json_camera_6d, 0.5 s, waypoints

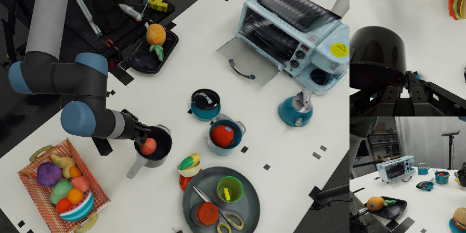R -95 41 881, 43 13 89, -52 -78 36, 8. Camera 971, 0 -46 -89
{"arm": {"position": [-0.095, 0.041, 0.881], "rotation": [-0.740, 0.616, 0.271, -0.516, -0.778, 0.360], "gripper": 0.008}}

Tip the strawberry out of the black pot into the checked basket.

{"arm": {"position": [-0.240, 0.095, 0.802], "rotation": [-0.986, 0.142, -0.087, -0.165, -0.897, 0.410], "gripper": 0.000}}
